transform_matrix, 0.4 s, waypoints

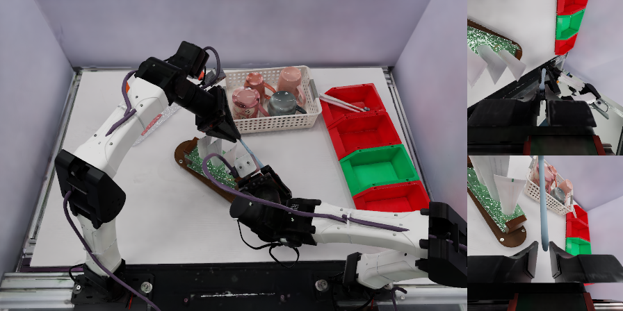R 221 -92 174, 93 3 -38, 24 -81 53, 24. L 296 -5 263, 2 -69 -73, 5 -73 69, 11. Camera -173 2 946, 52 -1 -86, -1 -100 0
right matrix: 0.292 0.239 0.926 0.221 0.584 -0.811 0.026 -0.092 0.757 0.534 -0.376 0.174; gripper: 0.024
left matrix: 0.999 0.047 0.015 0.296 0.044 -0.726 -0.687 -0.005 -0.021 0.686 -0.727 0.263; gripper: 0.011

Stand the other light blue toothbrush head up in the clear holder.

right matrix: 0.299 0.242 0.923 0.193 0.587 -0.809 0.022 -0.094 0.752 0.535 -0.384 0.185; gripper: 0.023
left matrix: 0.999 0.046 0.015 0.295 0.044 -0.726 -0.686 -0.003 -0.021 0.686 -0.727 0.263; gripper: 0.000
